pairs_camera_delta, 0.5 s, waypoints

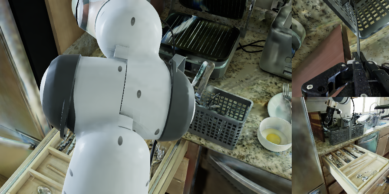R -88 -195 1097, -16 36 92, -95 20 -25, 4. Camera 871, 0 -68 -74

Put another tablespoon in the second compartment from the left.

position x=+6 y=-8 z=-75 rotation rx=+18.0 ry=-2.3 rz=+9.9 grip=-4
